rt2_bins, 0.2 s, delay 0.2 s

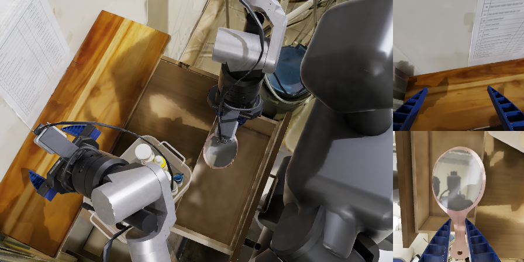R 237 -31 20, -1 17 -98, 99 11 1, 23. L 535 227 148, 81 -10 -57, -14 -99 -2, 102. Camera 146 366 1112, 13 -30 -95, -91 -41 0

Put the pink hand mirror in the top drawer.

0 127 130 105 129 128 128 255 128 128 128 128 128 128 0
